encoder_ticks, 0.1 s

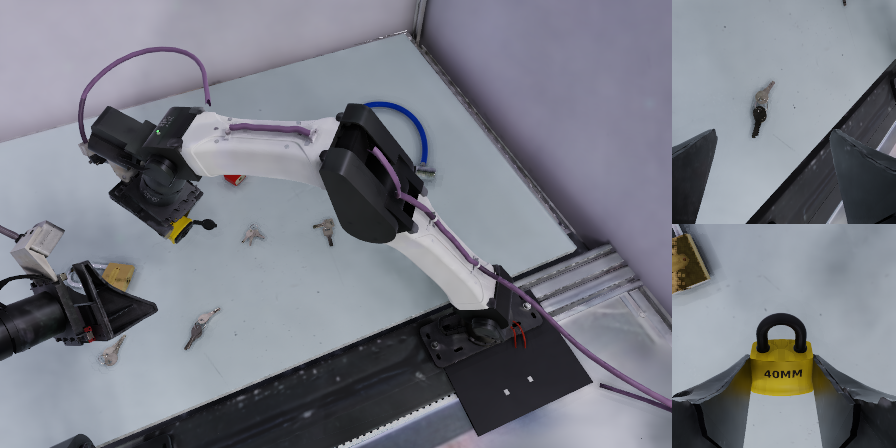R joints 51 133 120 -46 1 12, 345 120 90, 35 38 -85, 64 -77 -8, 43. L joints 4 54 34 -37 48 6, 195 194 127, 41 -73 -55, -45 -68 57, 85. Camera -111 -10 700, 48 -18 -86, -37 -93 -1
2626,3559,3411,1522,2061,2183,43,2090,2661,2431,1621,2597,2121,85

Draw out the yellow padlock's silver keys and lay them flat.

2643,3685,3597,1329,2046,2073,0,2174,2554,2489,1437,2515,2248,86
